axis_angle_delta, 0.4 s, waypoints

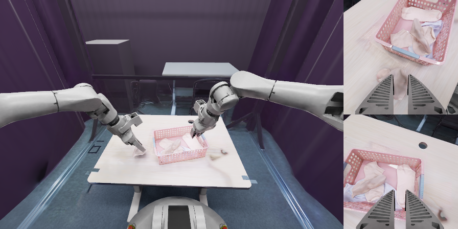R 454 -98 126, 39 16 -91, 38 -93 0, 27. L 415 197 75, 23 -33 -91, -82 -57 0, 37. Base. Camera -120 25 641, 84 1 -55, 1 -100 0

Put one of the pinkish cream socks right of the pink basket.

right position: 1.6 0.5 -0.9; rotation: 0.27 -0.95 -0.12 0.9; gripper: 2.8
left position: -0.5 0.7 1.4; rotation: 0.78 -0.44 -0.45 0.3; gripper: 3.8
base: 0.0 0.0 0.0
